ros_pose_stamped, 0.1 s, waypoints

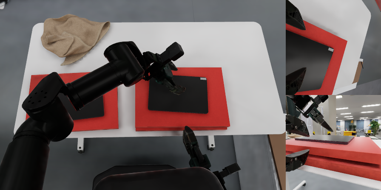R 275 -171 74, 94 24 -23, -22 -6 -97, 38. L 485 -179 83, 4 -71 -70, -96 -22 18, 96. Camera 147 15 884, 33 -3 -95, -3 -100 2
right_pose: {position: {x: 0.2749, y: -0.1713, z: 0.0744}, orientation: {x: -0.619, y: 0.480, z: -0.383, w: 0.490}}
right_gripper: {position: 0.0382}
left_pose: {position: {x: 0.4853, y: -0.1789, z: 0.0832}, orientation: {x: 0.742, y: -0.547, z: 0.245, w: 0.300}}
left_gripper: {position: 0.0956}

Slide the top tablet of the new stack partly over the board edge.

right_pose: {position: {x: 0.2830, y: -0.1695, z: 0.0724}, orientation: {x: -0.619, y: 0.477, z: -0.387, w: 0.489}}
right_gripper: {position: 0.0377}
left_pose: {position: {x: 0.4832, y: -0.1848, z: 0.0772}, orientation: {x: 0.733, y: -0.562, z: 0.238, w: 0.300}}
